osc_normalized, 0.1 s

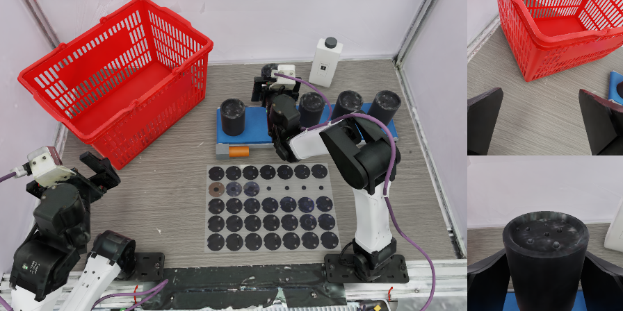R 492 -82 167, 100 2 7, 3 -100 -5, 72. L 152 345 263, 93 30 -22, 35 -89 29, 87. Camera -201 4 945, 50 3 -87, 1 -100 -2

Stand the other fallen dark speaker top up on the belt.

[-0.001, -0.001, -0.135, -0.035, 0.061, 0.000, -0.32, 0.000, 0.000, 0.000, 0.000, 0.000, 0.000, -1.00]
